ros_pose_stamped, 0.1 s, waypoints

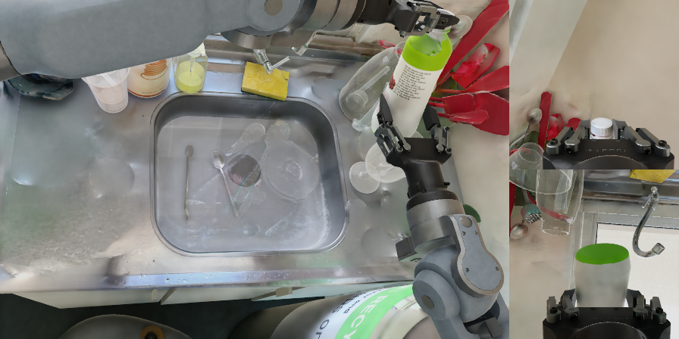R 572 -231 445, 95 29 -15, -30 95 -8, 66. L 627 -207 575, 47 -86 -21, -73 -51 46, 30. Camera 137 48 988, 39 -14 -91, 25 -93 25
right_pose: {position: {x: 0.5716, y: -0.2312, z: 0.4450}, orientation: {x: -0.141, y: 0.746, z: 0.069, w: 0.648}}
right_gripper: {position: 0.0660}
left_pose: {position: {x: 0.6265, y: -0.2072, z: 0.5748}, orientation: {x: 0.745, y: -0.222, z: 0.448, w: 0.442}}
left_gripper: {position: 0.0304}

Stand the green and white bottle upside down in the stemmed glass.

right_pose: {position: {x: 0.5723, y: -0.2341, z: 0.4454}, orientation: {x: -0.085, y: 0.740, z: -0.060, w: 0.665}}
right_gripper: {position: 0.0498}
left_pose: {position: {x: 0.6260, y: -0.2054, z: 0.5804}, orientation: {x: 0.827, y: -0.101, z: 0.471, w: 0.289}}
left_gripper: {position: 0.0167}
